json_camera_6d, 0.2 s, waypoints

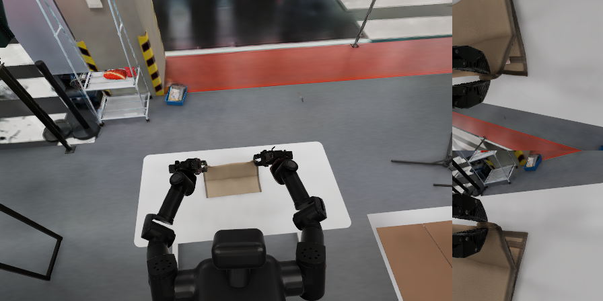R 169 62 1500, -39 14 91, 12 99 -10, 9. L -116 94 1482, 36 6 93, -11 -99 11, 9. Camera 1392, -1 -57 -82
{"right": {"position": [0.169, 0.062, 1.500], "rotation": [0.912, -0.069, 0.403, 0.120, 0.987, -0.103], "gripper": 0.009}, "left": {"position": [-0.116, 0.094, 1.482], "rotation": [-0.927, 0.143, 0.348, -0.112, -0.988, 0.106], "gripper": 0.009}}

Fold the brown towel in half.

{"right": {"position": [0.168, 0.064, 1.513], "rotation": [0.913, -0.066, 0.402, 0.121, 0.986, -0.114], "gripper": 0.000}, "left": {"position": [-0.117, 0.096, 1.496], "rotation": [-0.926, 0.147, 0.349, -0.115, -0.987, 0.112], "gripper": 0.000}}
